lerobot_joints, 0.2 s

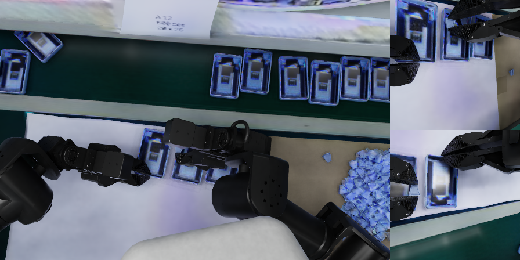R joints -16 -15 56 -125 53 73 84, 296 62 50, 5 50 -87, 99 -11 -1, 17. L joints 14 62 -19 -135 -1 30 -59, 231 137 32, -8 -58 -81, -99 13 0, 2. Camera 185 18 953, 17 1 -98, 7 -100 0
{"right_j1.pos": -16.4, "right_j2.pos": -14.9, "right_j3.pos": 55.7, "right_j4.pos": -124.9, "right_j5.pos": 53.4, "right_j6.pos": 72.8, "right_j7.pos": 83.9, "right_grip.pos": 19, "left_j1.pos": 14.3, "left_j2.pos": 62.3, "left_j3.pos": -18.6, "left_j4.pos": -135.3, "left_j5.pos": -0.7, "left_j6.pos": 29.7, "left_j7.pos": -58.9, "left_grip.pos": 2}

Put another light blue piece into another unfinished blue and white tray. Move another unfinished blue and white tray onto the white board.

{"right_j1.pos": -17.0, "right_j2.pos": -13.9, "right_j3.pos": 55.8, "right_j4.pos": -123.5, "right_j5.pos": 53.4, "right_j6.pos": 72.8, "right_j7.pos": 83.5, "right_grip.pos": 13, "left_j1.pos": 14.0, "left_j2.pos": 61.9, "left_j3.pos": -19.6, "left_j4.pos": -135.4, "left_j5.pos": -1.5, "left_j6.pos": 29.8, "left_j7.pos": -58.9, "left_grip.pos": 0}
